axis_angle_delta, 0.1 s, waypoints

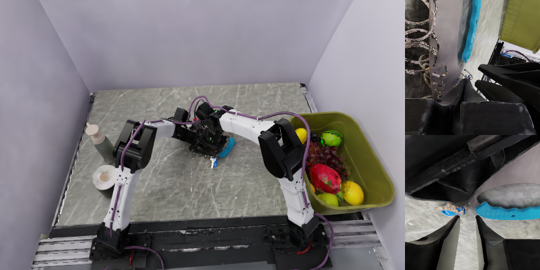R 340 -51 44, 11 16 -98, 78 -62 -1, 21. L 354 -29 27, -21 -89 -41, -7 -40 91, 2. Camera -141 19 881, 57 -2 -82, -6 -100 -2

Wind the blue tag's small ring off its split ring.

right position: 0.1 0.0 -0.8; rotation: -0.27 0.31 -0.91 2.1; gripper: 1.7
left position: 0.2 -0.1 -0.1; rotation: 0.91 -0.41 -0.01 0.3; gripper: 0.0
